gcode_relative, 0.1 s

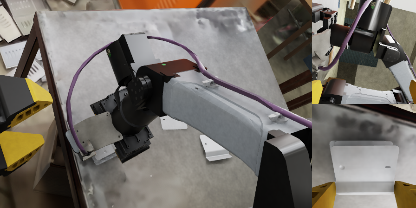R 233 -267 32, 5 -2 -100, 92 38 4, 59. L 197 -103 201, 21 -98 2, 20 6 98, 91. Camera -5 1 714, 36 -45 -82, -18 -89 41

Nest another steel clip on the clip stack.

T1 G91 G1 X0.3 Y0.1 Z0.1 A0.2 B0.0 C0.0 S52.9
T2 G91 G1 X0.0 Y0.0 Z0.0 A0.0 B0.0 C0.0 S92.0
